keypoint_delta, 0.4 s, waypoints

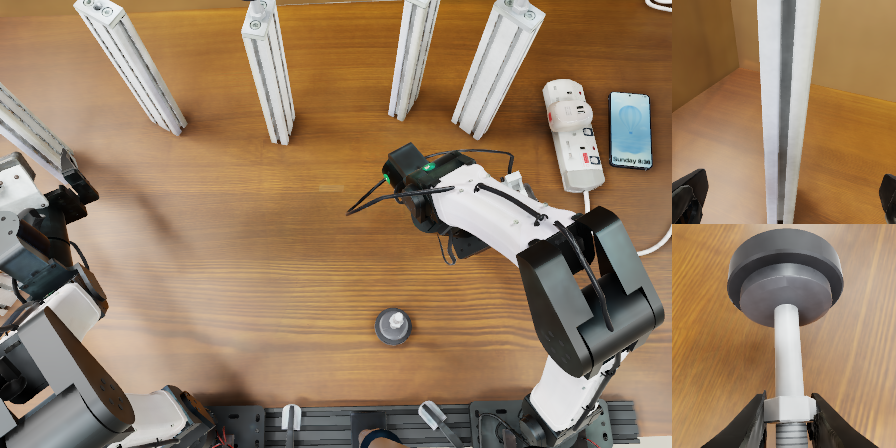R 228 852 275, 60 78 16, 31 -4 -95, 20. L -448 745 328, -38 23 90, 92 -2 40, 93. Camera 911, -2 95 31, 100 2 0

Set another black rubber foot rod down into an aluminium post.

R504554504551445502538448540 L492493503506496503497492502
